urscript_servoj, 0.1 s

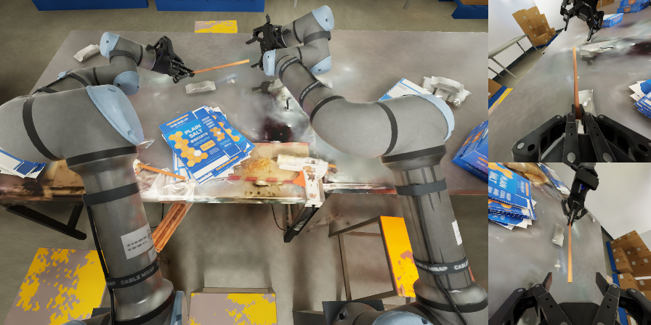R joints -78 -154 -41 -40 131 -93, 927 -52 146, 28 74 -61, 77 21 61, 88. L joints -76 -145 -61 -49 41 91, 900 188 86, 35 -69 -63, -94 -23 -27, 13. Camera 77 -4 744, 51 -2 -86, -2 -100 1
servoj([-1.3540, -2.6873, -0.7074, -0.6967, 2.2941, -1.6263]) # right
rq_move(0) # right
servoj([-1.3261, -2.5353, -1.0644, -0.8516, 0.7167, 1.5847]) # left
rq_move(218) # left

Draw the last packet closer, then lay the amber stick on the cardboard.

servoj([-1.3560, -2.6468, -0.7569, -0.6878, 2.2946, -1.6278]) # right
servoj([-1.3244, -2.5301, -1.0637, -0.8584, 0.7163, 1.5871]) # left
rq_move(254) # left
